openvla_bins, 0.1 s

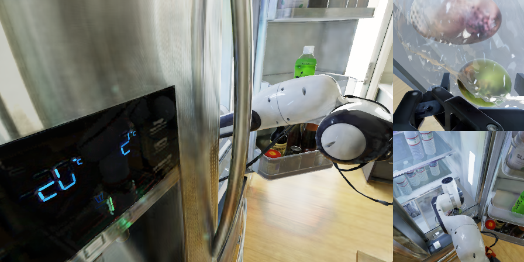R 56 186 900, 22 88 42, -44 -30 85, 81. Camera 581, -3 -91 -42

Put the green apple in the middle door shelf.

128 128 128 128 128 128 234
